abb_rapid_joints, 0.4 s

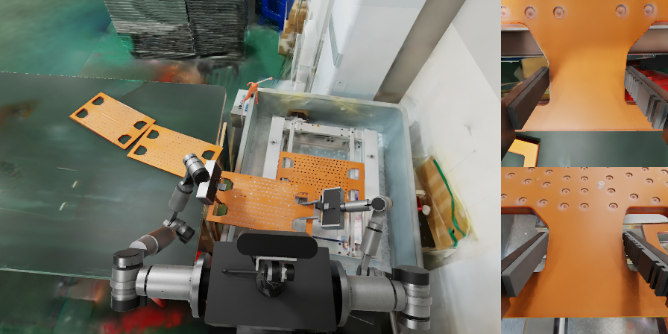R joints 119 -83 -78 -98 58 115 -67, 354 -164 106, 14 76 -64, 99 -12 7, 57. L joints -123 -97 120 -112 -30 129 45, 403 192 112, 4 -27 -96, -99 13 -8, 56. Camera -111 50 1177, 53 2 -85, 5 -100 1
T_ROB_R: MoveAbsJ [118.8,-83.0,-78.0,-97.6,58.1,114.7,-66.5], vmax, fine, tool0;
T_ROB_R: g_MoveTo 56.7;
T_ROB_L: MoveAbsJ [-123.2,-97.1,120.5,-111.8,-30.1,129.4,45.0], vmax, fine, tool0;
T_ROB_L: g_MoveTo 56.4;

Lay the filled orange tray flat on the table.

T_ROB_R: MoveAbsJ [120.9,-94.3,-91.0,-96.8,48.2,106.1,-58.2], vmax, fine, tool0;
T_ROB_R: g_MoveTo 40.5;
T_ROB_L: MoveAbsJ [-123.4,-84.8,105.7,-115.6,-39.9,134.8,54.8], vmax, fine, tool0;
T_ROB_L: g_MoveTo 40.0;
